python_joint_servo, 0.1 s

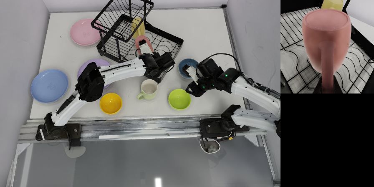R joints 38 57 35 -42 -8 3, 165 -238 108, 24 38 -89, -64 76 14, 40. L joints -65 142 125 -50 -50 -80, 348 -45 118, 80 10 -59, 29 -93 24, 13. Camera -240 3 1009, 40 0 -92, -4 -100 -2
right.servo_j([0.671, 0.988, 0.604, -0.734, -0.145, 0.052])
right.gripper.move(0.040)
left.servo_j([-1.142, 2.484, 2.174, -0.870, -0.874, -1.392])
left.gripper.move(0.013)

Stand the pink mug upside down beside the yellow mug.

right.servo_j([0.668, 1.010, 0.578, -0.762, -0.141, 0.047])
left.servo_j([-1.097, 2.574, 2.246, -1.030, -1.024, -1.422])
left.gripper.move(0.000)
